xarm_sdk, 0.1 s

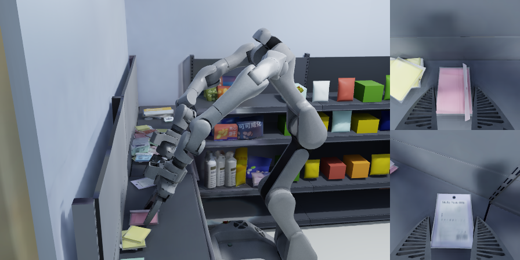R 589 273 22, 50 28 -82, 47 -88 -1, 98. L 599 583 21, 51 1 -86, 2 -100 0, 88. Camera 530 1853 827, -9 -94 -34, -100 9 0
right.set_servo_cartesian([589.5, 273.4, 22.0, -179.0, -35.1, 27.7])
right.set_gripper_position(697)
left.set_servo_cartesian([598.7, 582.9, 21.2, -179.8, -30.7, 1.1])
left.set_gripper_position(621)

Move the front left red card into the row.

right.set_servo_cartesian([589.5, 273.3, 26.5, -179.0, -35.1, 27.7])
right.set_gripper_position(711)
left.set_servo_cartesian([597.6, 582.6, 25.3, -179.8, -30.6, 1.1])
left.set_gripper_position(625)
